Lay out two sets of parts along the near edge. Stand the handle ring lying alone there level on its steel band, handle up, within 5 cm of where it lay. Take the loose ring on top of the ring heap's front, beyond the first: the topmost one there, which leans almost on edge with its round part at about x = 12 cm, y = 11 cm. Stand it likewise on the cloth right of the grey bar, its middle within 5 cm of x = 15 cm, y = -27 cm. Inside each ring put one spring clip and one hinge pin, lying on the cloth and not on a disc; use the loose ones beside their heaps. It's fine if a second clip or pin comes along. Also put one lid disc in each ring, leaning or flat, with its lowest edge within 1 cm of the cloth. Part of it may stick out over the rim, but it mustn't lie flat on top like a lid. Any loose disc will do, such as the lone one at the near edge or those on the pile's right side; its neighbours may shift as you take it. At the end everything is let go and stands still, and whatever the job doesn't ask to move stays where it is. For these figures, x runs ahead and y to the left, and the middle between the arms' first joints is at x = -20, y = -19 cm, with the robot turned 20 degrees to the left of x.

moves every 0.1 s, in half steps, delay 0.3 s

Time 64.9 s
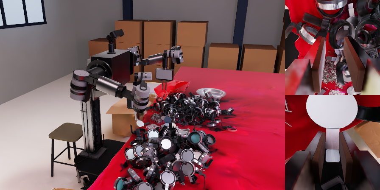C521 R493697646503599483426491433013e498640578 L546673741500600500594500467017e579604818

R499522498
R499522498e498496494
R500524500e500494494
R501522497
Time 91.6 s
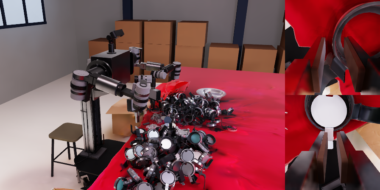C521 R493701646503599483425491434008e499636576 L523713738500600500565500424018e577637802

L500474500500500500496e499506498
L499476498
L499486498
hold
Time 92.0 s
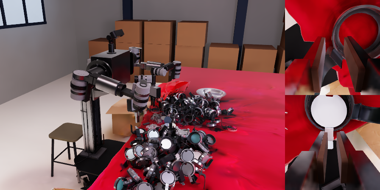C521 R493701646503599483425491434008e499636576 L523707738500600500565500424017e578635802

hold
hold
L500500500500496500500e499498498
L498502494501490502500e499486492
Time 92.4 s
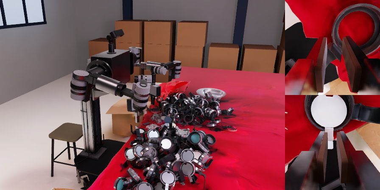C521 R493701646503599483425491434008e499636576 L523705738500600500565500424015e578634801

L498502488503480501500e500472483
L498502484503468501500e500458477
L499504479503462501500e499446475
L502504476504454499500e496440470
L506504475504448499500e493434469
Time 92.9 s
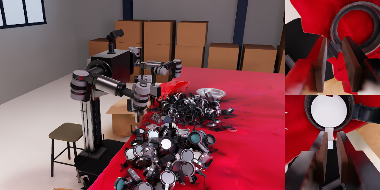C521 R493701646503599483426491434008e499636576 L522705736499600501573501432015e578629799

L511506473502444499500e489428470
L519504470501442496500e487428471
L523504470501442496500e483430470
L528504471501442496500e482432473
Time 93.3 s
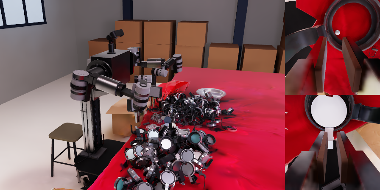C521 R493701646503599483426491434008e499636576 L522707730497600502593503464015e577616793

L533500473500446494500e481438475
L531500474498452494500e481446481
L529500479496460495500e484456485
L524498485496470495500e488468489
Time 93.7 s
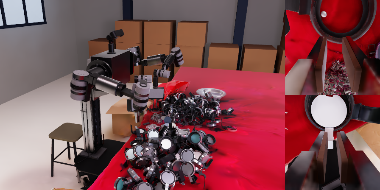C521 R493701646503599483426491434008e499636576 L527708724499600501600500508015e573602787

L516498490499482498500e492482494
L505498496500494500500e497494497
hold
hold
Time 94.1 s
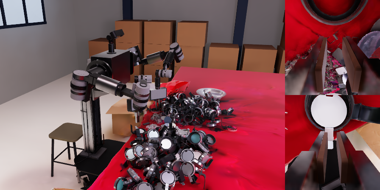C521 R493701646503599483426491434008e499636576 L533708720502600499594498535015e570593784

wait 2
L503510501
L503518501
L501514502
L498512501
L500514500
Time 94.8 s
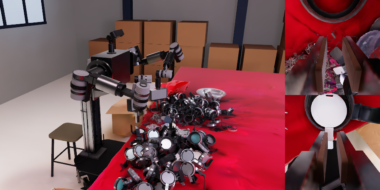C521 R493701646503599483426491434008e499636576 L533709719503600499593498536015e570593783

L501514502
L501510502
L500510500
L500510500
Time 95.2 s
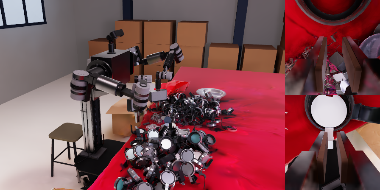C521 R493701646503599483426491434008e499636576 L534712720503600499593498536015e570595782

L498510501
L498510501
L500508500
L500504500
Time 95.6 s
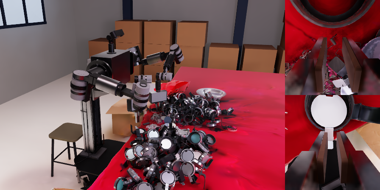C521 R493701646503599483426491434008e499636576 L534714720503600499593498536015e570596782

L500506500
L500506500
L500506500
L500506500
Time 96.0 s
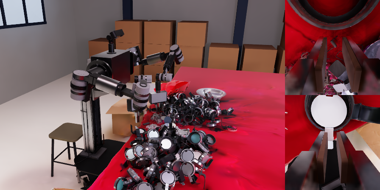C521 R493701646503599483426491434008e499636576 L534715720503600499593498536015e570597782

L500506500
L500504500e505514502
L498504501e505514502
L497506499
